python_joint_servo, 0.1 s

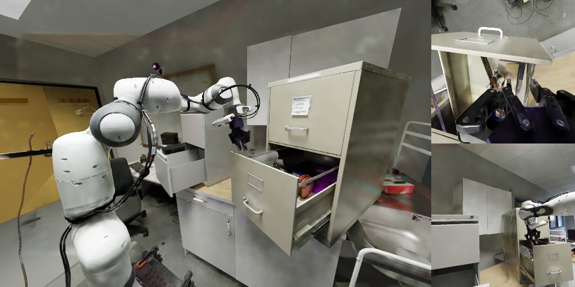R joints -4 3 -14 -87 -13 94 7, 541 -241 440, 0 -25 -97, 41 88 -23, 35. Camera -86 -495 639, 81 54 -24, 54 -84 -5
arm.servo_j([-0.076, 0.051, -0.246, -1.512, -0.232, 1.639, 0.116])
arm.gripper.move(0.035)

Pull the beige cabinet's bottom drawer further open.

arm.servo_j([-0.145, 0.075, -0.295, -1.481, -0.089, 1.620, 0.009])
